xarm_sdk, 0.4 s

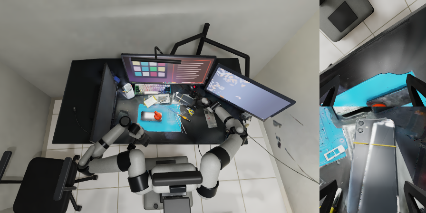R 539 -197 45, 36 61 -71, 87 -49 3, 89. L 247 178 123, -1 1 -100, 60 80 1, 89. Camera 15 57 1248, 38 -1 -93, -5 -100 -1
right.set_servo_cartesian([538.7, -197.4, 45.3, 177.9, -45.0, 62.1])
right.set_gripper_position(840)
left.set_servo_cartesian([247.4, 178.1, 123.5, 179.7, -1.0, 143.1])
left.set_gripper_position(844)

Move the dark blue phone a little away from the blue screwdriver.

right.set_servo_cartesian([541.3, -197.7, 38.0, 176.0, -45.7, 62.8])
right.set_gripper_position(850)
